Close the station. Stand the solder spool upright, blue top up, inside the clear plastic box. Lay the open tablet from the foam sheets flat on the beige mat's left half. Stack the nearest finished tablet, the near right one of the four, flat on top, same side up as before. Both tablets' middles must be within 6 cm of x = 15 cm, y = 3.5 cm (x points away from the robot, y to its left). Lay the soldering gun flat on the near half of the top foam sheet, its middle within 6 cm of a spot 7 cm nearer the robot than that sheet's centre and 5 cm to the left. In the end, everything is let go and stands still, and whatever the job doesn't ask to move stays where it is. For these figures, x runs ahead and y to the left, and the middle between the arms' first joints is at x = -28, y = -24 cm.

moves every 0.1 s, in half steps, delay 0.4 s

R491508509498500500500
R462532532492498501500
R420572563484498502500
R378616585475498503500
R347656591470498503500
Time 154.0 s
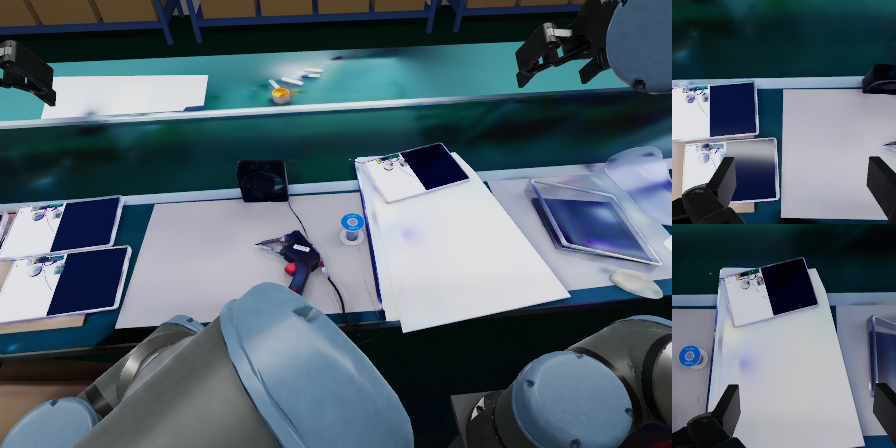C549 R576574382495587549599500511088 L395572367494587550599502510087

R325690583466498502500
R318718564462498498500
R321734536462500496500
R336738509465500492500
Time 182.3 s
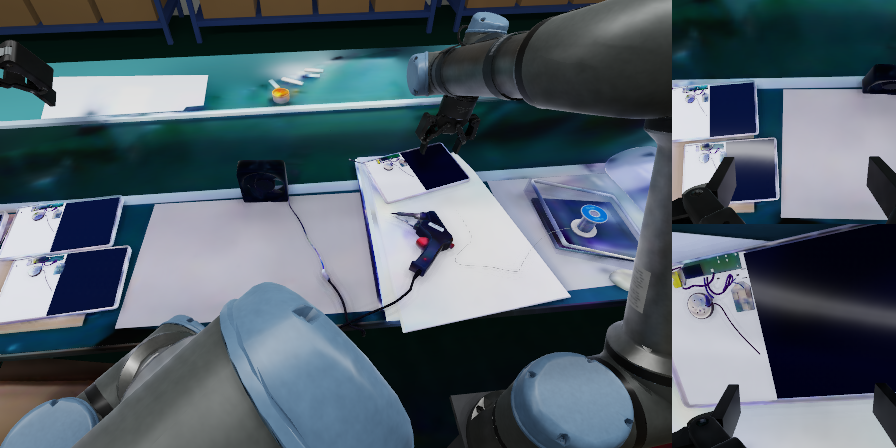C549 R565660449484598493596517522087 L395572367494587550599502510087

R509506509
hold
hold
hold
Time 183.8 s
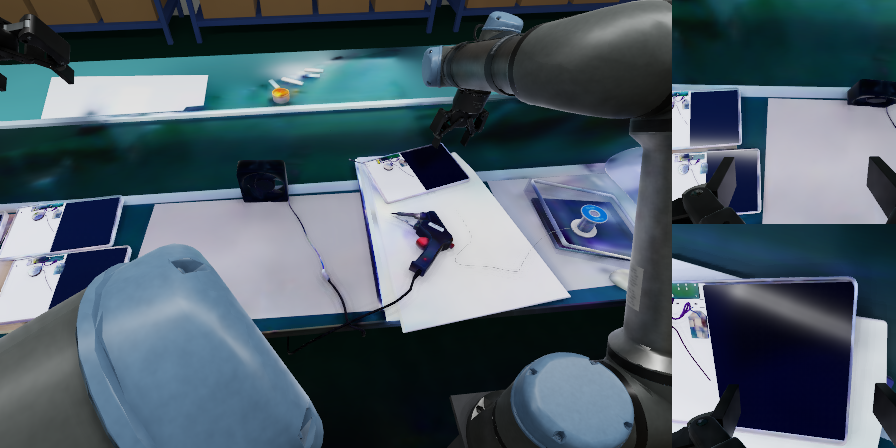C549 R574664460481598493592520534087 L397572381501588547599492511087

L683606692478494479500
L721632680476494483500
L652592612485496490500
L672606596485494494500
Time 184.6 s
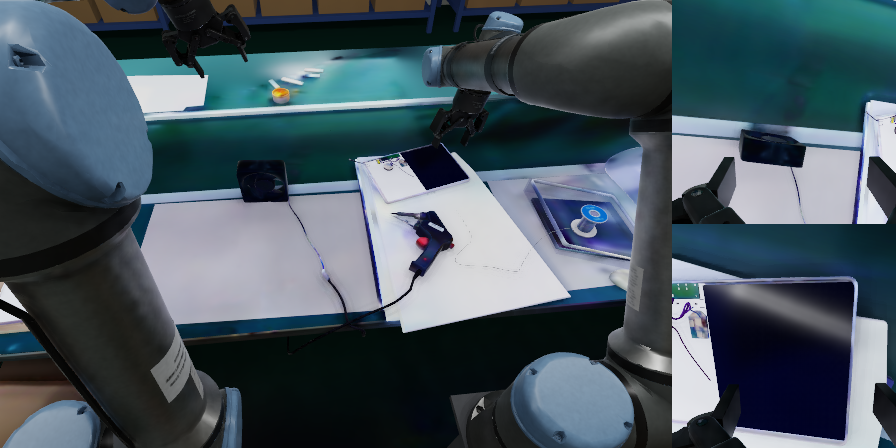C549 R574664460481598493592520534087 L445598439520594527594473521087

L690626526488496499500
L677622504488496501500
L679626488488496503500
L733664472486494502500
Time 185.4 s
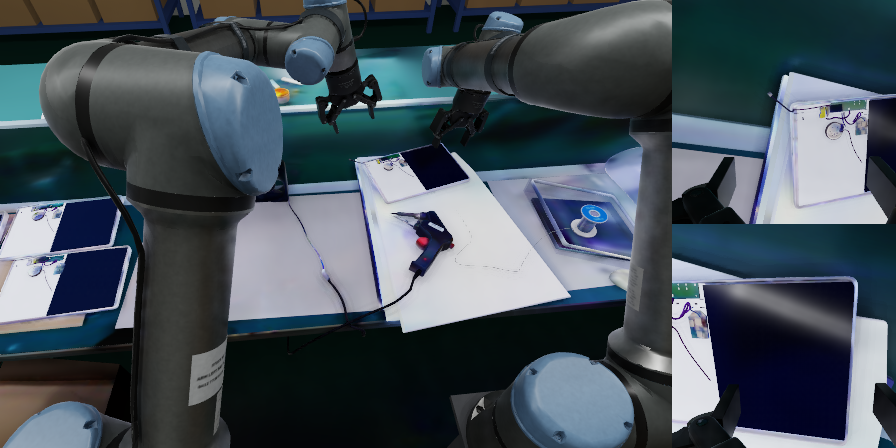C549 R574664460481598493592520534087 L516645451521597511592476532087

L508508497
hold
hold
hold
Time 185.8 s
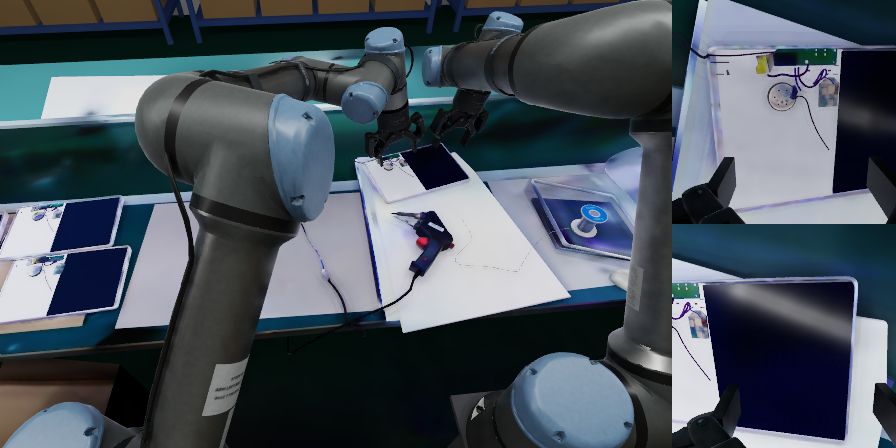C549 R574664460481598493592520534087 L539662446521598507591478535087

R500508502 L492512501
R498518504 L483520504
R497518506 L483520504
R497518506 L481520504
R499518506 L481522504
R499516508 L481520504
R497516506 L483520504
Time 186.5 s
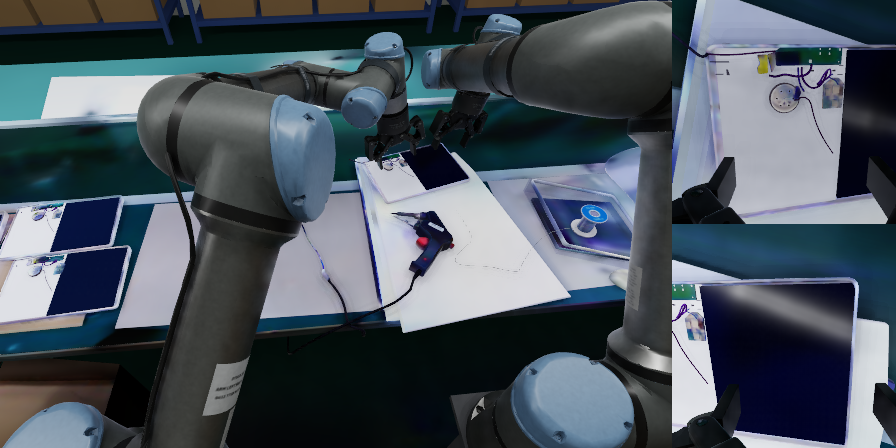C549 R573666460481598493592520534087 L538664446520598507591478535087

R497518506 L484522502
R497516506 L484522502
R500518504 L488522503
R500518502 L492526501
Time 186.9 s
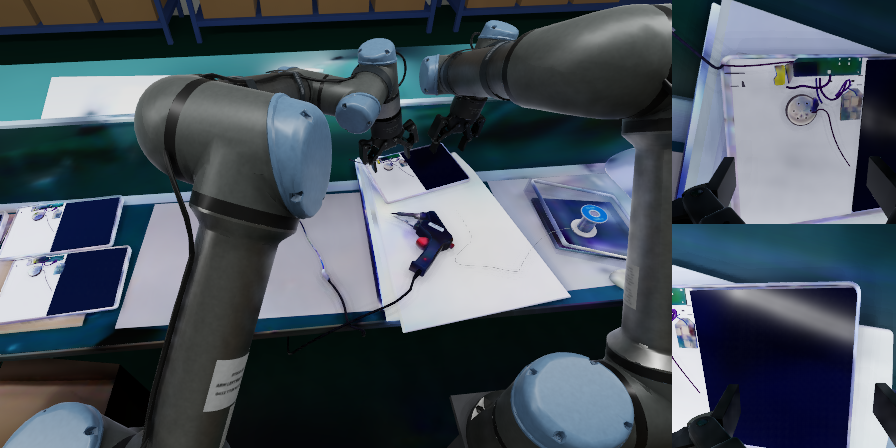C549 R573669461481598493592520534087 L535667447520598507591478535087

R500518502 L494526501
R500520502 L496524500
R500520502 L498522500
R500516500 L498518500
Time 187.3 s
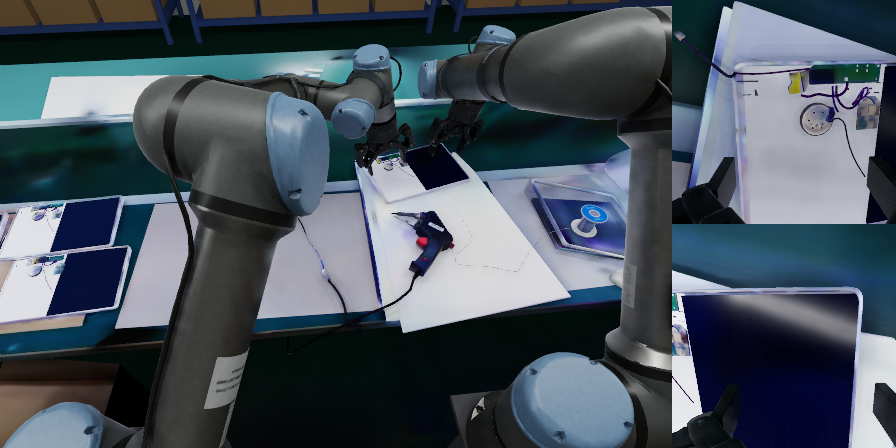C549 R573672461481598493592520534087 L533671447520598507591478535087

R500512500 L500514500
R500510500 L500512500
R496508500 L506510503
R492504497 L510506503
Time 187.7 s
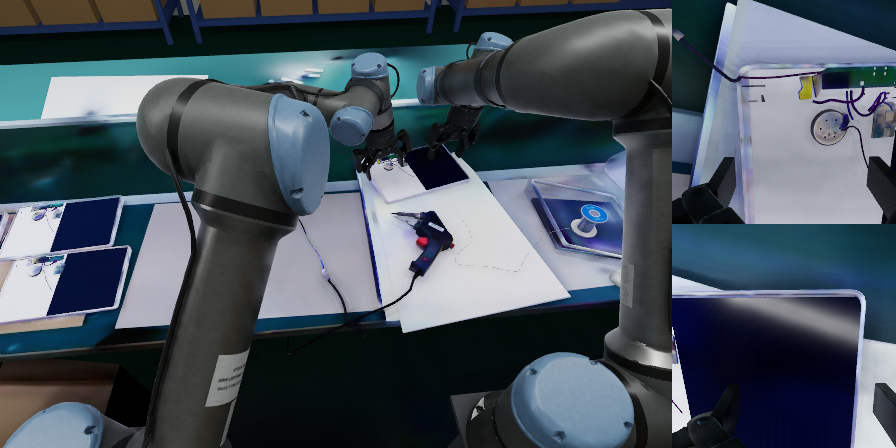C549 R573675462481598493592520534087 L532675447520598507591478535087

R490500499 L511502505
R492498499 L510502503
R494496501 L506502503
R496496500 L506500501
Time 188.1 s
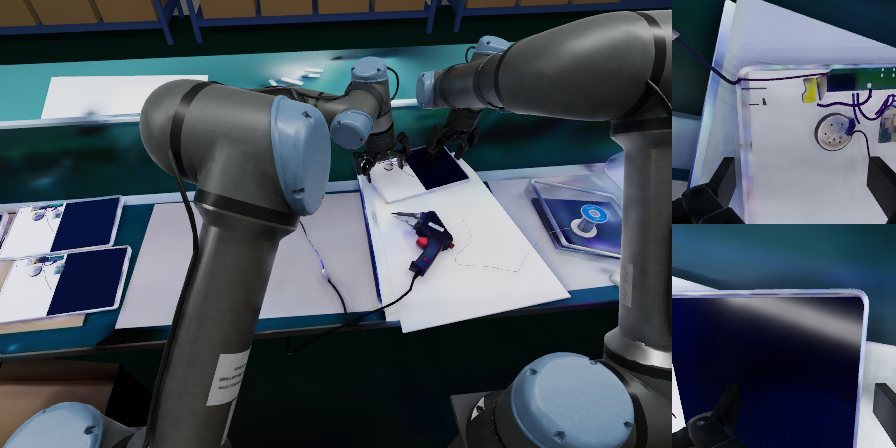C549 R573677461481598493592520534087 L532677447520598507591478535087

R494496499 L506500501
R494494499 L506498501
R494492499 L506494501
R494484499 L504488500
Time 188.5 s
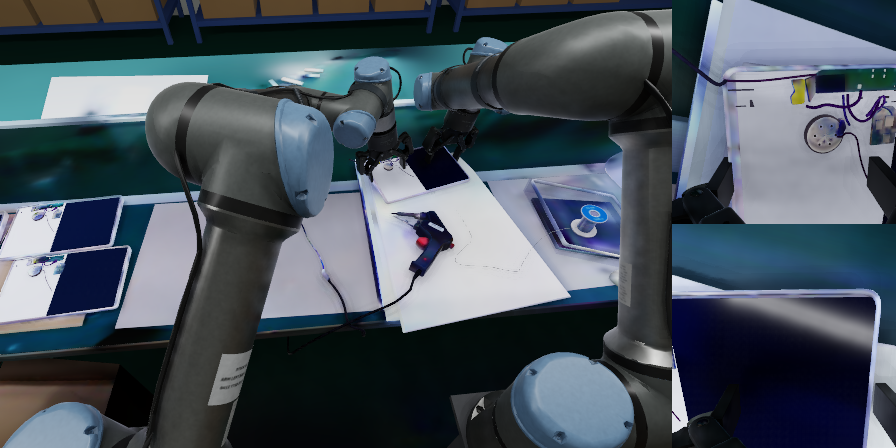C549 R571678461481598493592520534088 L534677448520598507591478535087

R494478499 L504482500
R494470501 L506470503
R496464504 L506462503
R496472504 L506470503
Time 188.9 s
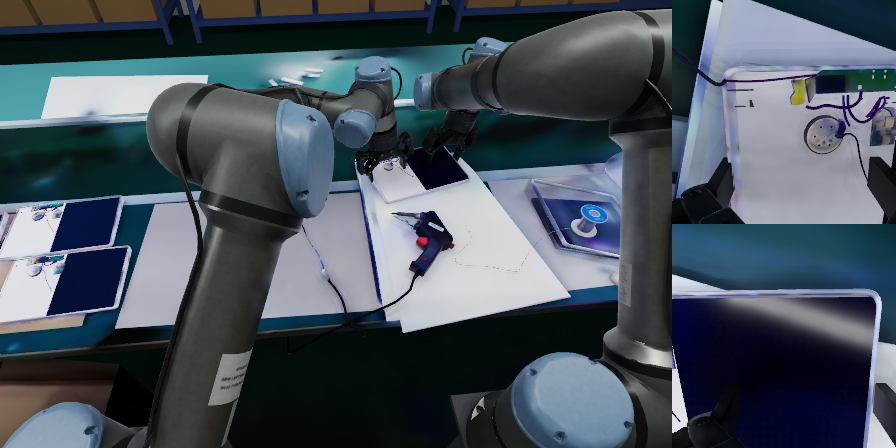C549 R571678461481598493592520534088 L534677448520598507591479535087

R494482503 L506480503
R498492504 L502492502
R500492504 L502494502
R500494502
